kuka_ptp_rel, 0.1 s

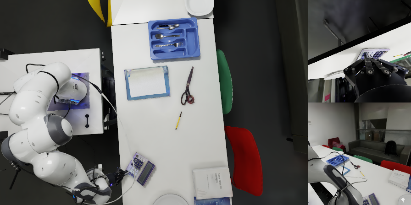R joints -67 43 -4 -106 73 135 -110, 314 -571 33, 66 3 -75, 24 94 25, 0. Camera 511 -181 1136, 1 6 -100, 100 -5 1

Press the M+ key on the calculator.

PTP_REL {A1 0.01, A2 -0.09, A3 -0.02, A4 -0.04, A5 -0.02, A6 -0.03, A7 0.06}
GRIP(0.0)
